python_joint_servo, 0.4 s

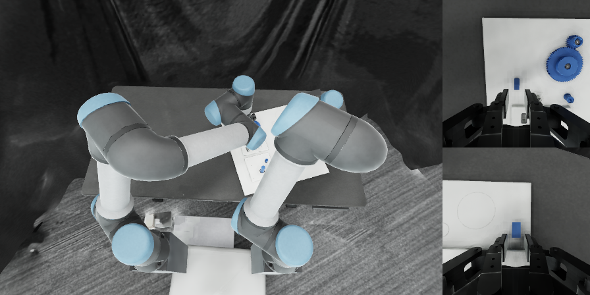R joints -213 -66 119 -158 -73 -49, 585 -388 37, 37 11 -92, 30 -95 0, 24. L joints -228 -66 101 -125 -90 -65, 494 -101 80, 0 0 -100, 28 -96 0, 22. Camera -92 -42 1046, 46 2 -89, 1 -100 -2
right.servo_j([-3.724, -1.157, 2.081, -2.754, -1.273, -0.850])
right.gripper.move(0.024)
left.servo_j([-3.981, -1.158, 1.769, -2.180, -1.572, -1.127])
left.gripper.move(0.022)

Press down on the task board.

right.servo_j([-3.723, -1.181, 2.073, -2.720, -1.272, -0.849])
right.gripper.move(0.033)
left.gripper.move(0.023)
